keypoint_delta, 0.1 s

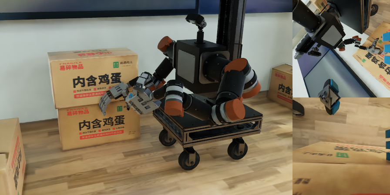R -184 794 1948, 25 94 24, 95 -20 -23, 142, tips -101 -33 150, -164 -200 127, -135 -220 124, -107 -240 121. L -6 432 1384, 39 -35 85, -17 88 45, 143, tips -104 35 147, -156 203 128, -126 220 127, -94 233 128. Camera 1111, 0 34 94, 100 0 0

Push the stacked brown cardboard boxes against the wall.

R494500507502500499501499495t500500500i500500500m500500500r500499500 L500500500499504502501496498t499500500i500500500m500500500r500501500
